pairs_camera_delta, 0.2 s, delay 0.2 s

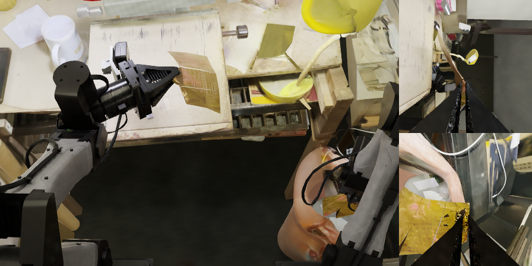R 461 158 1064, 60 29 74, 80 -25 -55, 11. L -49 -110 758, 87 -42 25, 1 -49 -87, 8. Camera 854, -2 -46 -89

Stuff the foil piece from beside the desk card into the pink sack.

R: position x=-4 y=+24 z=+47 rotation rx=+2.3 ry=+1.7 rz=+0.9 grip=-11 | L: position x=-1 y=+0 z=-2 rotation rx=+0.6 ry=-0.3 rz=-0.1 grip=-8
